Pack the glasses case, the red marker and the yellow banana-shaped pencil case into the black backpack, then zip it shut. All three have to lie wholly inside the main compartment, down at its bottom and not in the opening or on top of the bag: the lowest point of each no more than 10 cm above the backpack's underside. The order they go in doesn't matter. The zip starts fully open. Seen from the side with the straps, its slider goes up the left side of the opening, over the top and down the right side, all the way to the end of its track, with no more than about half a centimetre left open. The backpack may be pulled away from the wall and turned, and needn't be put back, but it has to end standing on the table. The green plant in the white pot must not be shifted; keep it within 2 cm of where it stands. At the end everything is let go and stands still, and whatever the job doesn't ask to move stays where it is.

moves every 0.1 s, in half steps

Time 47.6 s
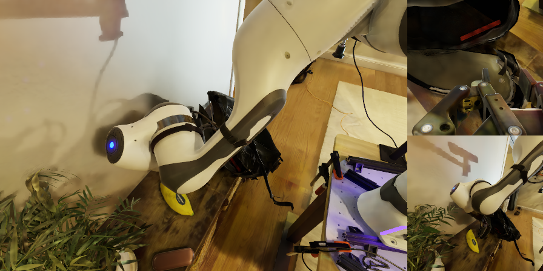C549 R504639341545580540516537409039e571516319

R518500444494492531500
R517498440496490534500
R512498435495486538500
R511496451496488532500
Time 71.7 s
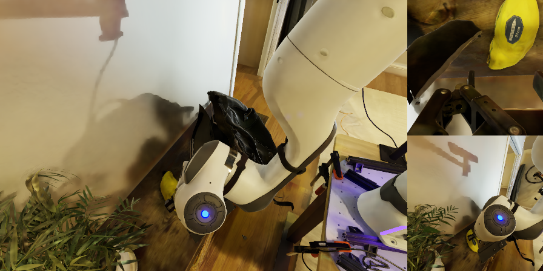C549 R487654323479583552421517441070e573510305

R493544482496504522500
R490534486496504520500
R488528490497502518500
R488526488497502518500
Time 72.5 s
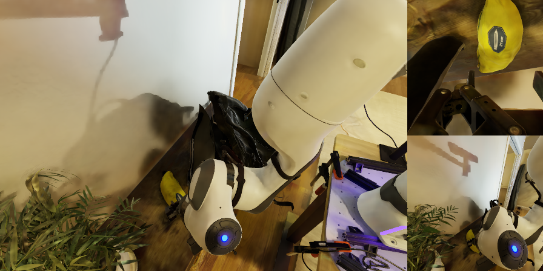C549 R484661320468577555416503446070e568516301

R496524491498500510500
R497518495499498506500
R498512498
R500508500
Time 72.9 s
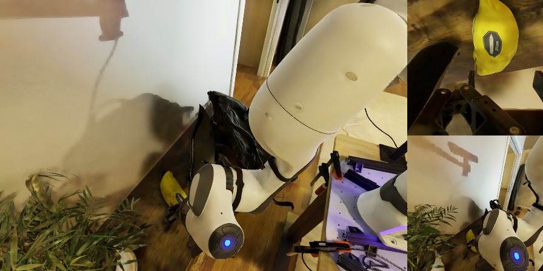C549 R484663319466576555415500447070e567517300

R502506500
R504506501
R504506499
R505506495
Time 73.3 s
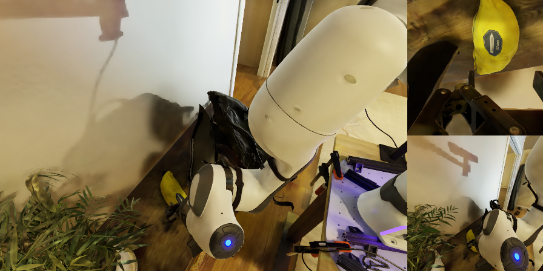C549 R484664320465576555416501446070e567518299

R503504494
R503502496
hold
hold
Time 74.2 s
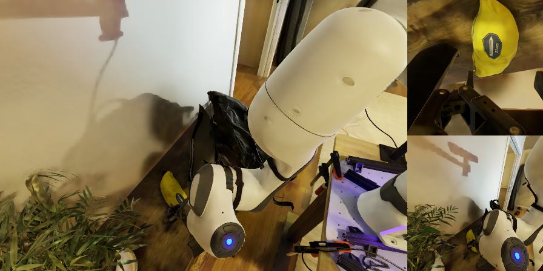C549 R484665320465576554416500446076e566519299

R482572529500502500515
R474586532498502500507
R473572524
R472566521
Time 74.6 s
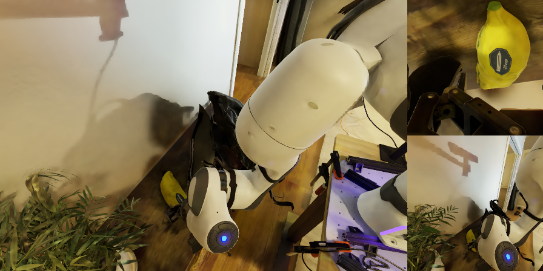C549 R483675324466577555416501446087e562526300

R470556519
R472548517
R475542516
R477538514
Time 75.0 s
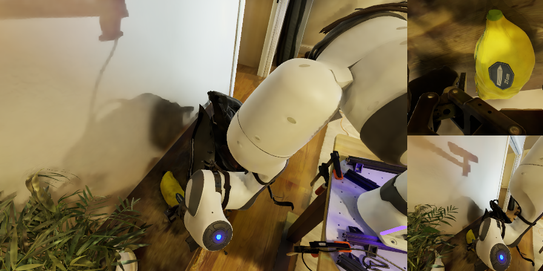C549 R481681326466577555416501446087e559532301

R479532512
R484524511
R484520509
R486520510
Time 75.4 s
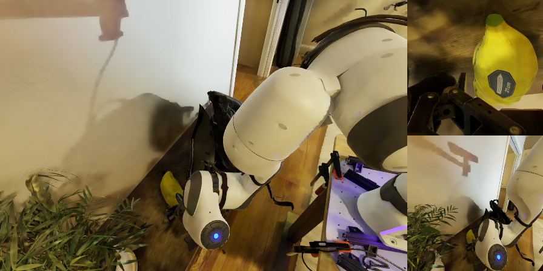C549 R480684327466576555416501446087e558535301

R486522512
R486524512
R488520510
R488516508
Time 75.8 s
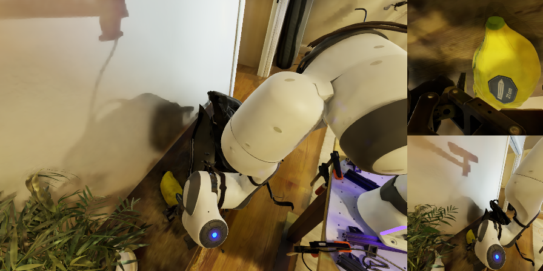C549 R479686328466576555416501446087e558537302

R489510504
R491506504
R491506502
R493506503
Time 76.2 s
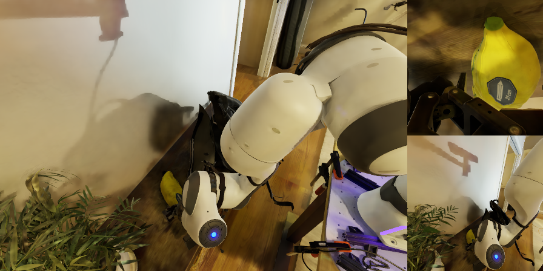C549 R479686328466577555416501446087e557538302

R493506503
R496504501
R498504500
R499502496
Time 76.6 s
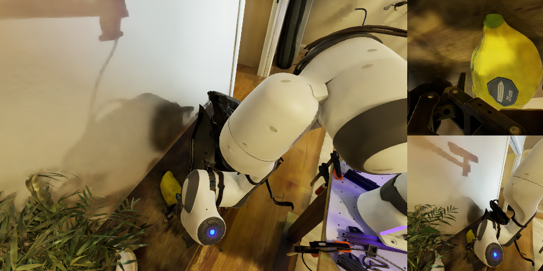C549 R478687329466577554416500446087e557539303

R501500496
hold
hold
hold
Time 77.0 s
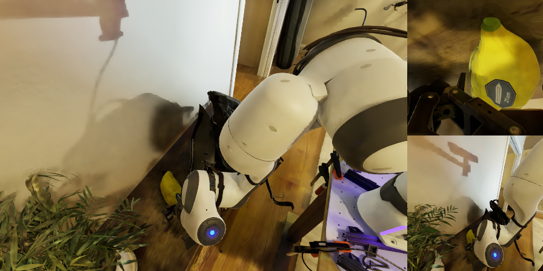C549 R478687328466577554416500446087e557539303

hold
R502498502502500500460
R502498500502500500460
R502498500502500500460
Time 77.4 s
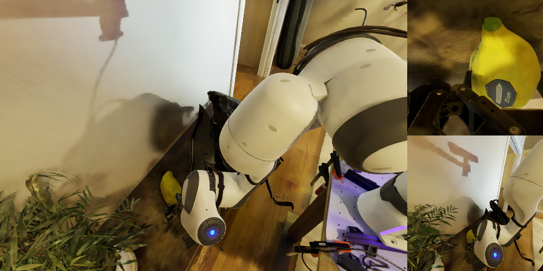C549 R478687329466577554416500446072e557539303

R502498500502502500460
R502498500502502500460
R502498502502502500460
R502498502502502500460
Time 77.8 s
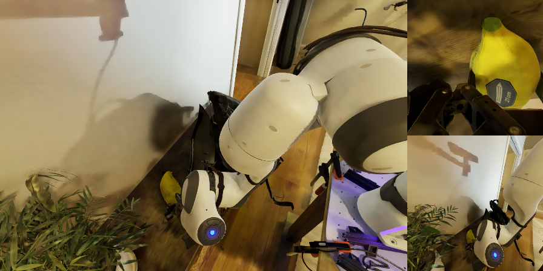C549 R478687328465577554416500446068e557539303

hold
hold
hold
hold
hold
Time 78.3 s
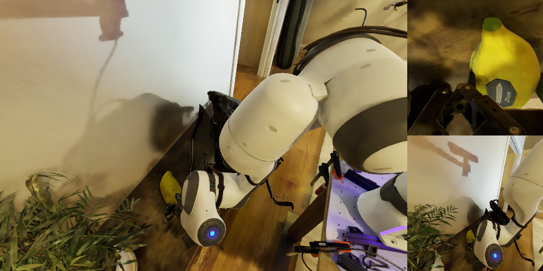C549 R478687328465577554416500446068e557539303

hold
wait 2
R502460500499498494490
R502420500500496490490
R502382498499494486490
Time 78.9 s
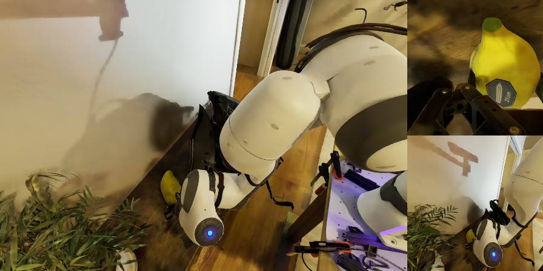C549 R478685329468577555415502447068e558536303

R502350498499490486490
R506334501497488483490
R514330503497488483490
R525338509497484473490
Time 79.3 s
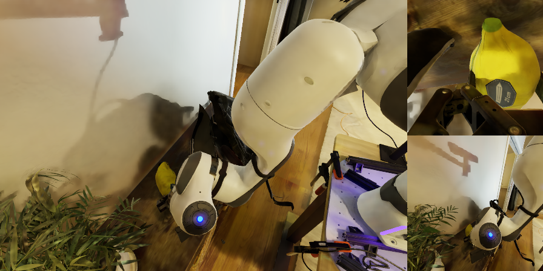C549 R476665329472580553417507445068e564522305

R534348512497480463490
R540356514496478457490
R540360515494476454490
R539360517495474452490
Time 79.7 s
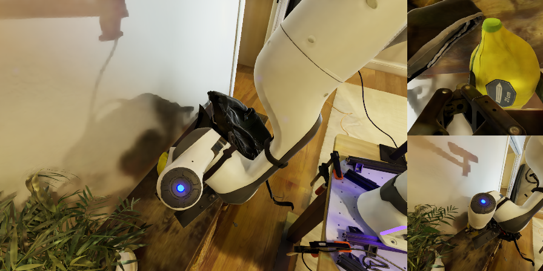C549 R481647331487586549424523439068e573510309

R535360519494474454490
R533360520494472454490
R529362520492472456490
R524362523492474456490
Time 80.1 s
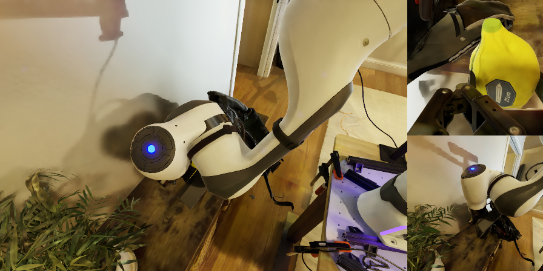C549 R488630334505589546439539431068e581502310

R518364524492474456490
R517382528493474458490
R517402532492476458490
R515432531492476458490
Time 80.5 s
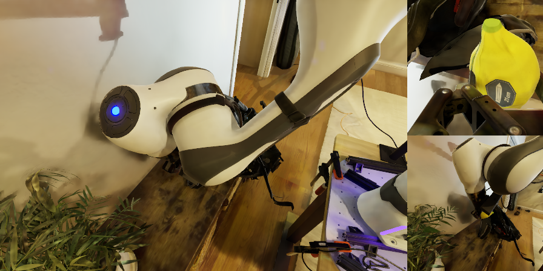C549 R495615337522586545457550425068e585499310

R511452530492476458490
R505468529492478458490
R501480529490478457490
R498488530490478457490
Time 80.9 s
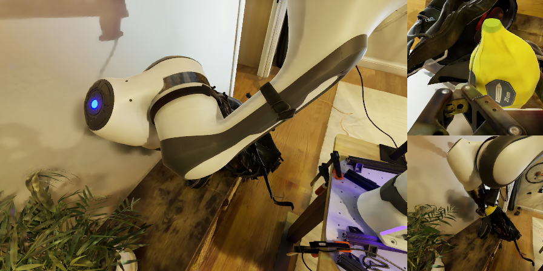C549 R502611340538580546478556420068e582501310

R500492533490478457490
R498494532491480460490
R495492530494482464490
R489490528495484471490
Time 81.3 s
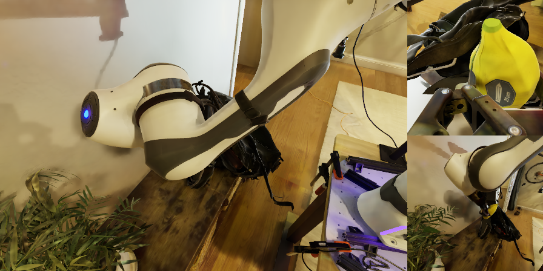C549 R507612343552573545496554416068e577506312

R481486525499486482490
R479484525499488486490
R481482525501486486490
R485482528501486484490
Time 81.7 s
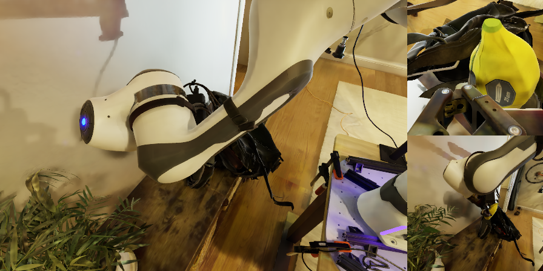C549 R508612344557568546505552415068e574509312

R487482528501486484490
R483484527501488486490
R479486525501490492490
R474486522503492496490
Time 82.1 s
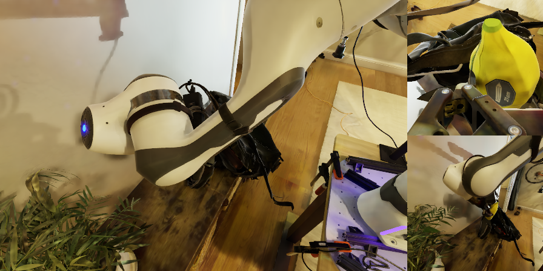C549 R510612345560565547512551415067e573511312

R474484520502492498490
R472482519504494501490
R472482519504494501490
R477486516
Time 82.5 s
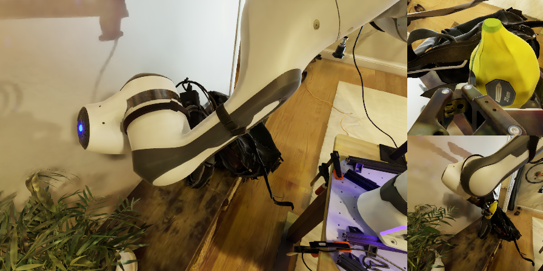C549 R508611347560564548514551415067e572512312

R486492512
R493498507
hold
hold
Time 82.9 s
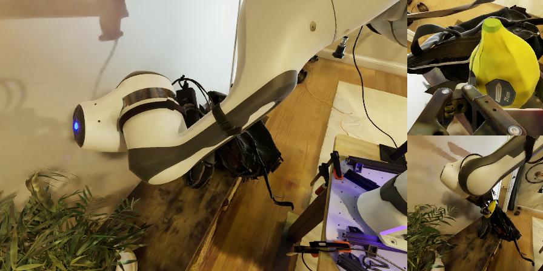C549 R506610348559564549515552416067e571513312

hold
hold
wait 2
R497512526508498491490
R492524553514498480490
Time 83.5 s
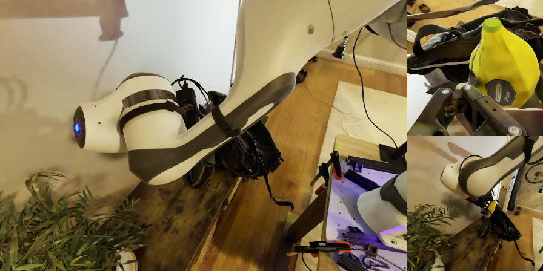C549 R507610350560561551516553417067e570514312

R489532557514498478490
R484548566517498475490
R479554571519496473490
R481546561517498475490
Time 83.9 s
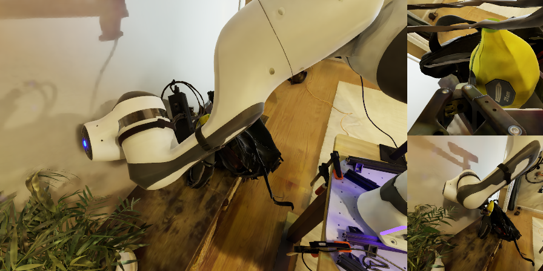C549 R506615360566548558525558423067e564525312

R489548561517498477490
R496550564517500477490
R499538549511500482490
R511542549511502486490
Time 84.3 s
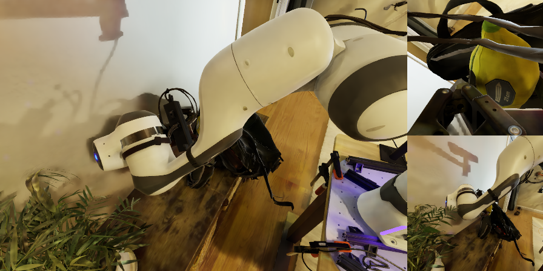C549 R506621369570535562533561428067e558537312

R522544549513504486490
R533548553515504486490
R540552558515506484490
R544558559515506484490
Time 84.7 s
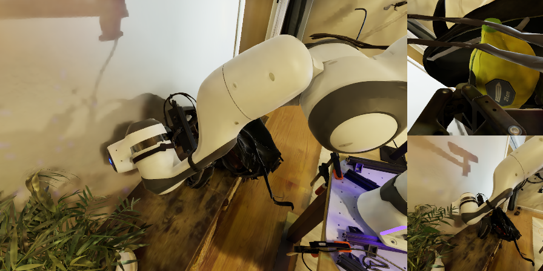C549 R511627377573526563536564432067e557545314

R546560561517506487490
R542562557508504491490
R542564550500504498490
R538566546489504504490
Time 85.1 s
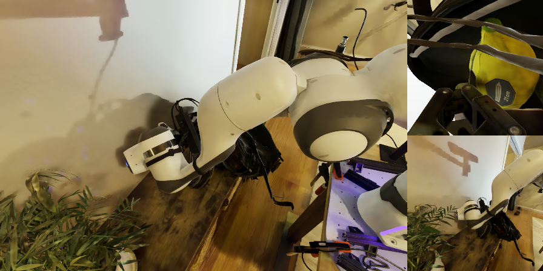C549 R517634384576518563539564434067e556552316

R534568547482504511490
R534570545477504514490
R537570539475504514490
R534558523478504510490
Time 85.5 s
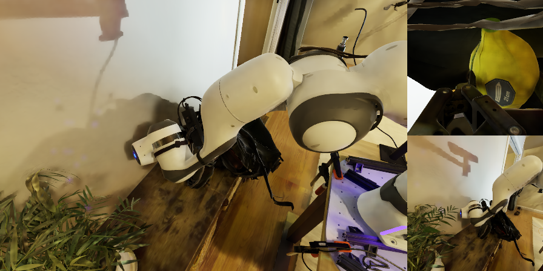C549 R520642392575524561536562430067e557553321

R534552512480504509490
R530546503482502507490
R530544502484502507490
R529538499487502506490
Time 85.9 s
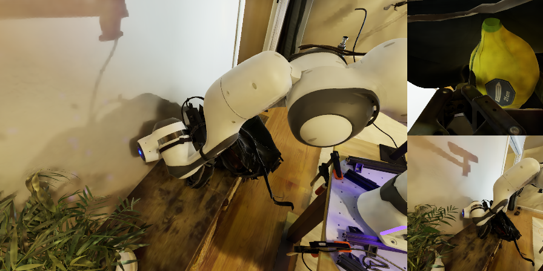C549 R522646395575527560536560428067e558553323

R527534499489504506490
R526532501489504506490
R526534503489504506490
R528538503491504506490
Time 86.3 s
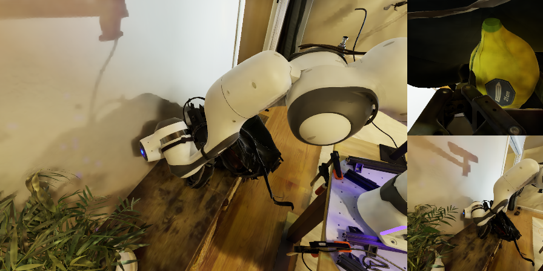C549 R523648395575528560536559428067e558553324

R528538503491504506490
R526536503491504506490
R524532500491504504490
R523528498493504505490
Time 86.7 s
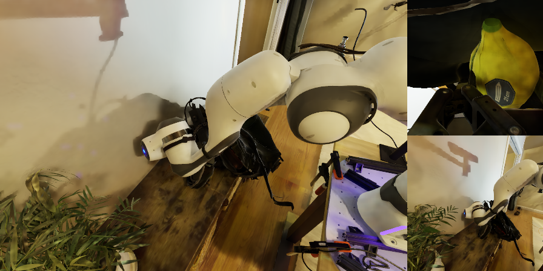C549 R524649396575529560536558427067e558553325

R521526496493504505490
R519526495493504505490
R519526495493504505490
R517522495493504505490
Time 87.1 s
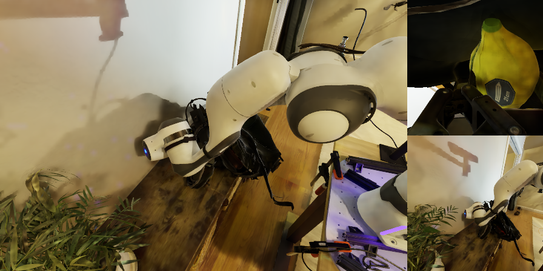C549 R525651397575530559535557426067e558553325

R513514494495504505490
R509506496
R503498494
R499492494
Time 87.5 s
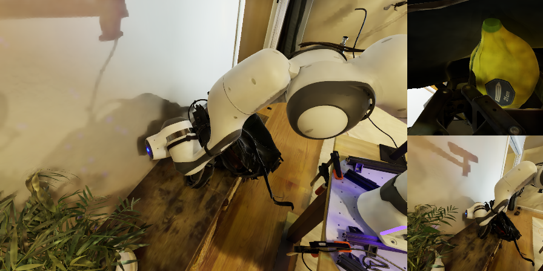C549 R527653396575532557533556424067e559553327

R497490495
R498492498
R500494500
hold
